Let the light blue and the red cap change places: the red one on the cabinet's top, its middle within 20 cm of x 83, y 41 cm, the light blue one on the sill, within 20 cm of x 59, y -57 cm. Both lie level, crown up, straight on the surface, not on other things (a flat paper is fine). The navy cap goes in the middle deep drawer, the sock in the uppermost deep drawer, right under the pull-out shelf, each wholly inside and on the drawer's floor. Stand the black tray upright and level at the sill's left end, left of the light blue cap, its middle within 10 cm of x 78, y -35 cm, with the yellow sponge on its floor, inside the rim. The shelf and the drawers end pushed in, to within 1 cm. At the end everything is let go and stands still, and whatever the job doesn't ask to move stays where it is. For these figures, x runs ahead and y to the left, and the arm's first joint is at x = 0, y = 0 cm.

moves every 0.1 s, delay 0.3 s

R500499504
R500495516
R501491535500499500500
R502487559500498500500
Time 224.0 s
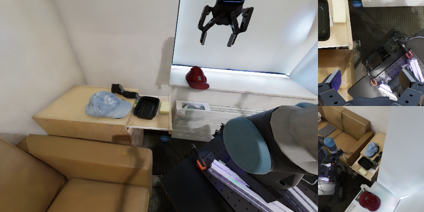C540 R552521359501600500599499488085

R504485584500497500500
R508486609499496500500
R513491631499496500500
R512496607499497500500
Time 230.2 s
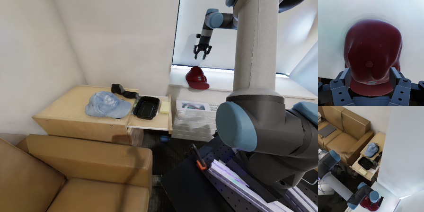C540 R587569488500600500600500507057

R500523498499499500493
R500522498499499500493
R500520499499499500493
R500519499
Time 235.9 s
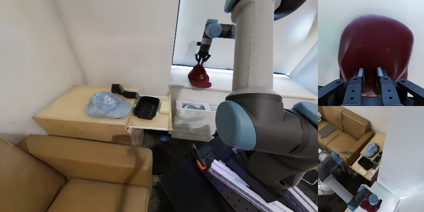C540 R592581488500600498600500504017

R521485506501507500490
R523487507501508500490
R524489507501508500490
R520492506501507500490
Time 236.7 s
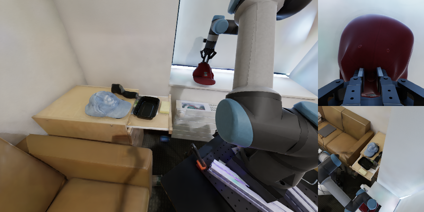C540 R602576491500600499600500492017

R518506505
R516509505
R515511505
R515513505
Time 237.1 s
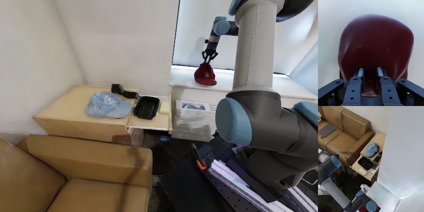C540 R606578492500600499600500490017

R515515505
R514515505
R511510504
R508506503
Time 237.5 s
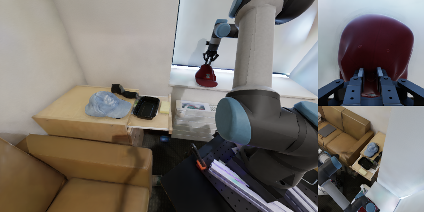C540 R610581492500600499599500490017

R505502502501500500521
R504499502501500500521
R503498502500501500521
R502498501500501500521
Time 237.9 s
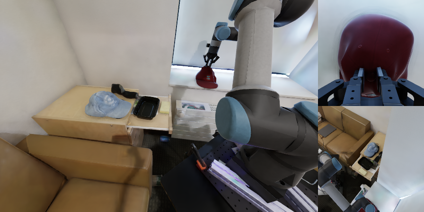C540 R612585493500600499600500490017

R502498501500501500518
R501498501
hold
hold
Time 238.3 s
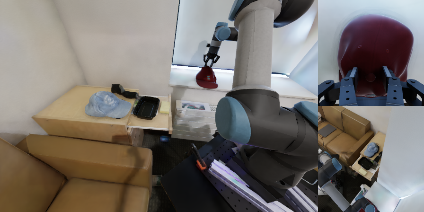C540 R613585493500600499599500490036

hold
hold
hold
hold
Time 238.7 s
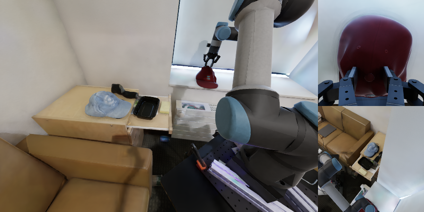C540 R613585494500600500599500489038

hold
R497482494
R495464488
R489453473500498500514
R484447460500497500514
R480446449501496500523
R477447442501496500523
R475448438501496500525
R475448437501496500519
